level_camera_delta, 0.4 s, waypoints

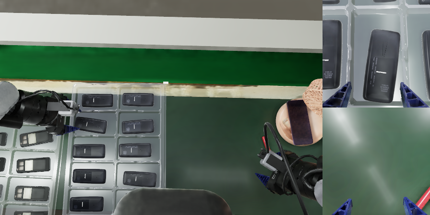R 305 1011 58, -44 86 26, 51 0 86, 57. L -272 1062 210, 59 80 -2, -3 0 -100, 57. Camera 1125, 0 97 23, 100 0 0

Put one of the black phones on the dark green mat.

R502501496499498499499 L499508496500514508499
